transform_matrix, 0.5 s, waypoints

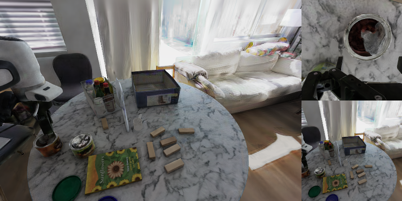R 367 75 95, -7 2 -100, 31 95 0, 88. Camera 296 -466 504, 67 47 -57, 57 -82 1
matrix: -0.947 0.314 -0.070 0.367 0.313 0.949 0.024 0.075 0.074 0.000 -0.997 0.095; gripper: 0.088

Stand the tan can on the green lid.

matrix: -0.948 0.311 -0.071 0.358 0.311 0.950 0.021 0.077 0.074 -0.002 -0.997 0.049
